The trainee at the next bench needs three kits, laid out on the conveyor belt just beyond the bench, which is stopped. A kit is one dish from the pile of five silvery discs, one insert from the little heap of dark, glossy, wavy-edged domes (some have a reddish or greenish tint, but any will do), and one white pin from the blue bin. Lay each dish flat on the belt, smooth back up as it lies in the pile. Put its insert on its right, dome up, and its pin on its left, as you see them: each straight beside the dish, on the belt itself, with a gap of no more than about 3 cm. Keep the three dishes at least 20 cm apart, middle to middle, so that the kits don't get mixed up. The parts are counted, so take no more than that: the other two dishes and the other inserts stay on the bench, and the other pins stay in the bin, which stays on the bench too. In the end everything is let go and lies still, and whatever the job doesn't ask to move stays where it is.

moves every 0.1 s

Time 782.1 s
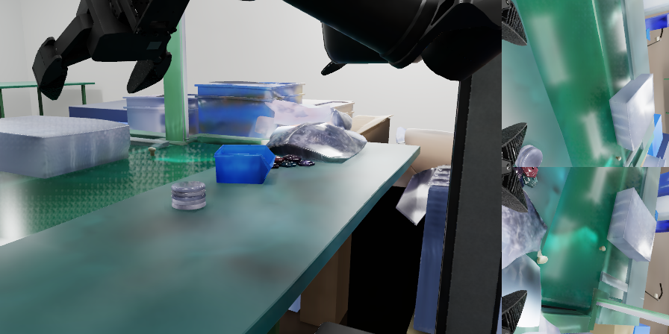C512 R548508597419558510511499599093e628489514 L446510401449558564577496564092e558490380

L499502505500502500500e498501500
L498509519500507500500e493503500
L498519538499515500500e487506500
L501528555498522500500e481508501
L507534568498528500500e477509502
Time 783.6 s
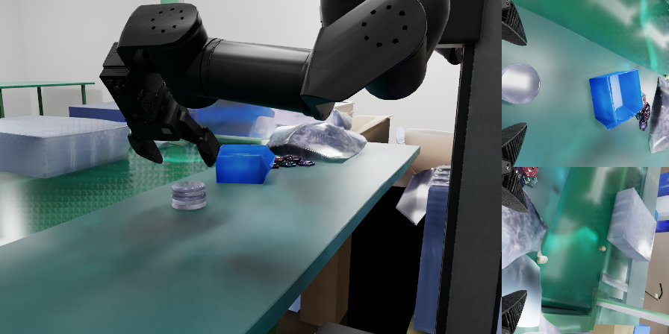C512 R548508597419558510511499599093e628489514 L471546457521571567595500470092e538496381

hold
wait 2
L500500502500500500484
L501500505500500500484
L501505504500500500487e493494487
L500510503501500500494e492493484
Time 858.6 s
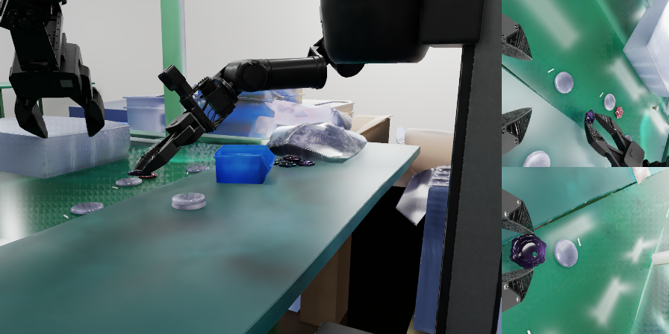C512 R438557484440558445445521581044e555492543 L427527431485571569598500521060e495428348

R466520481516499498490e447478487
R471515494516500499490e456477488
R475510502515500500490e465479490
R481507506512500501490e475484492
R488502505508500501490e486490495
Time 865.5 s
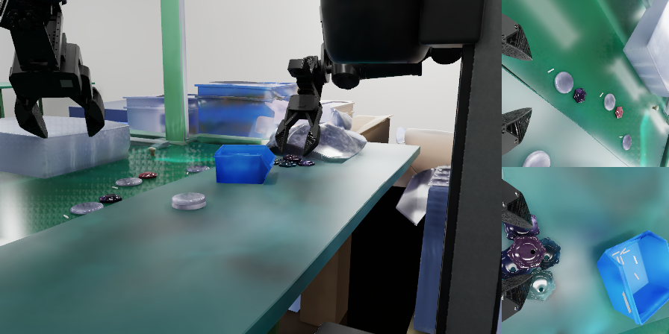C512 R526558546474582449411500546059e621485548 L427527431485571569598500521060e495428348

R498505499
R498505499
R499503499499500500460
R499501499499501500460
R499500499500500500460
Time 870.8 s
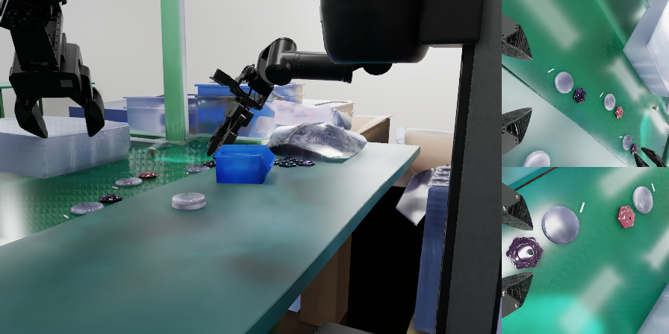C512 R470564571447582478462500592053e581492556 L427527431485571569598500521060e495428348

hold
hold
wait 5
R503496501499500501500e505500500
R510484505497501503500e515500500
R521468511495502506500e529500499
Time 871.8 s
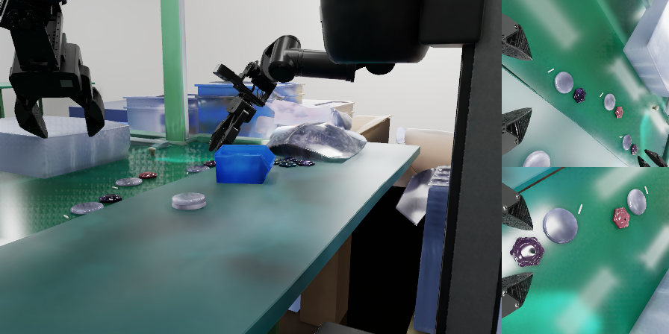C512 R472559572444579475462502593053e585492556 L427527431485571569598500521060e495428348

R531454517494503507500e539498499
R539445521496502507500e545495499
R543441521499501507500e545492499
R542445516501500506500e543490498
R536456510502499504500e535490498
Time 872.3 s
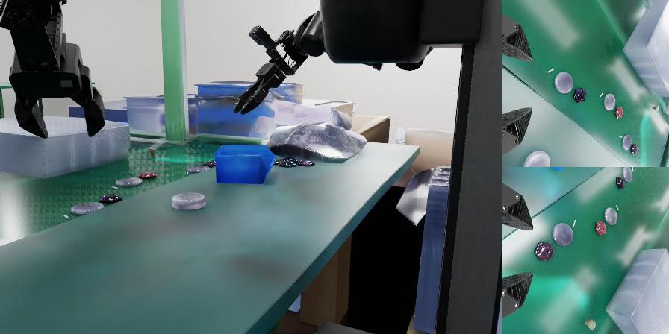C512 R491531580435571472463502593053e603489556 L427527431485571569598500521060e495428348

R523473505502498502500e522493498
R510490502e510497499
R503499500
R501501499
hold
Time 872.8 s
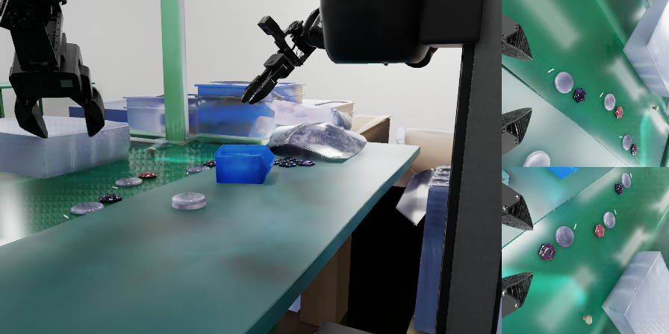C512 R495526582435571473462501592053e608487556 L427527431485571569598500521060e495428348

hold
hold
hold
hold
hold
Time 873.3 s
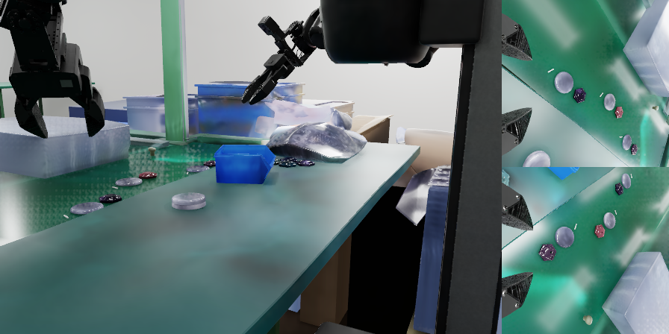C512 R495527581435571472461501592053e608487556 L427527431485571569598500521060e495428348

hold
hold
hold
hold
hold
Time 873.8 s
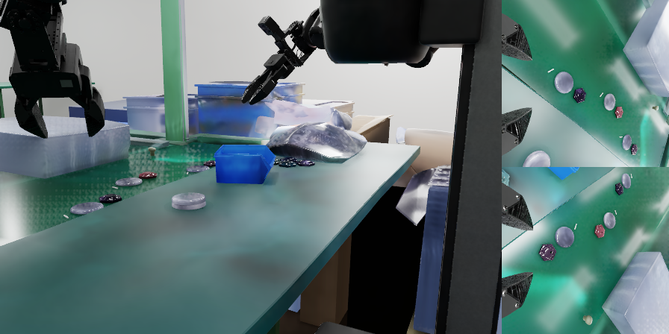C512 R495527581435571472461500592053e608487556 L427527431485571569598500521060e495428348

done
